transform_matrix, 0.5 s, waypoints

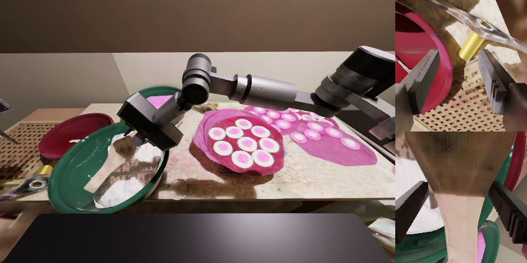R 431 218 210, 22 70 -68, 21 65 73, 49. L 384 577 237, 7 11 -99, -85 52 0, 31. Base. Head 0 45. Camera 143 -1 537, 70 0 -71, 0 -100 0
right matrix: -0.953 0.206 0.223 0.431 0.303 0.649 0.698 0.218 -0.001 0.733 -0.681 0.210; gripper: 0.049
left matrix: -0.517 -0.853 0.066 0.384 -0.846 0.521 0.111 0.577 -0.129 0.001 -0.992 0.237; gripper: 0.031
base: 0.000 0.000 0.000
head: -0.001 0.784

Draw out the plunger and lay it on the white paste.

right matrix: -0.953 0.206 0.223 0.436 0.303 0.649 0.698 0.227 -0.001 0.733 -0.681 0.202; gripper: 0.009
left matrix: -0.518 -0.853 0.067 0.384 -0.846 0.522 0.112 0.577 -0.130 0.001 -0.991 0.238
